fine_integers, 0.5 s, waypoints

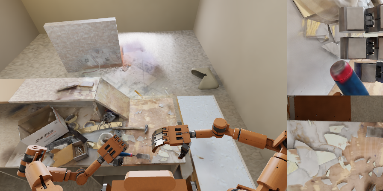R 303 -169 176, -17 -25 -95, -78 -55 29, 114, tips -129 -30 147, -228 -163 110, -204 -195 108, -175 -220 96. L 339 189 39, 0 3 -100, 100 6 1, 13, tips -137 66 122, -133 104 120, -88 109 111, -60 127 101. Camera -61 13 1129, 67 0 -74, -1 -100 -2
30332,-16903,17562,25292,-12866,-609,11400,-12892,-2971,14735,-22750,-16306,11026,-20434,-19528,10759,-17544,-22050,9588,33902,18935,3866,-21398,-22796,-338,1321,-13699,6594,12183,-13281,10407,11960,-8787,10857,11148,-5974,12745,10133

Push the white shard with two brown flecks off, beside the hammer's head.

30391,-16850,17530,25294,-12856,-650,11400,-12895,-2987,14728,-22703,-16279,11068,-20377,-19493,10809,-17531,-22041,9600,33515,20139,5266,-21888,-21499,-11,1132,-13700,6593,12184,-13291,10423,11995,-8782,10853,11151,-5955,12725,10132
